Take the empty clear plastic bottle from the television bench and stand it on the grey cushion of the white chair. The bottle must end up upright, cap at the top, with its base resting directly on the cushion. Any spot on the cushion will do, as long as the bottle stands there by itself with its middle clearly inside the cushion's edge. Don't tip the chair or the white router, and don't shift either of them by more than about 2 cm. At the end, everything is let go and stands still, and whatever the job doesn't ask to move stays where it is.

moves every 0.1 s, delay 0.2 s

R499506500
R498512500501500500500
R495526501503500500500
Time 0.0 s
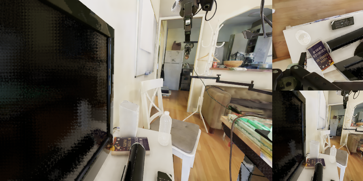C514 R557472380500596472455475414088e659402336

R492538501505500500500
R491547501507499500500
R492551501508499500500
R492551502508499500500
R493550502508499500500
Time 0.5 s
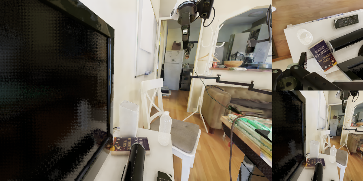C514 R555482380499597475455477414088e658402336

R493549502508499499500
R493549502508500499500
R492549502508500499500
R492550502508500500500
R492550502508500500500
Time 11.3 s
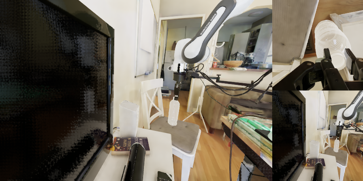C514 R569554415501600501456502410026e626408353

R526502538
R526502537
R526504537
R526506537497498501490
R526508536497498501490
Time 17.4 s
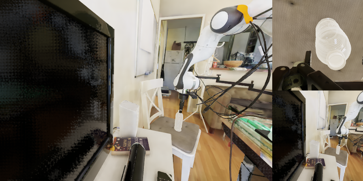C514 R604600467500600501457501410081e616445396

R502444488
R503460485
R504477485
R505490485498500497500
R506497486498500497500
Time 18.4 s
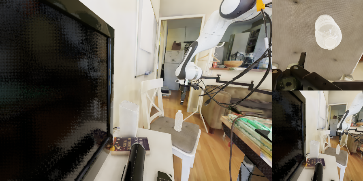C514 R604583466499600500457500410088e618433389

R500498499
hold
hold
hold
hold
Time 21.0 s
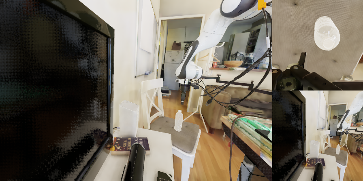C514 R604582465500600500457500410088e618432388

done
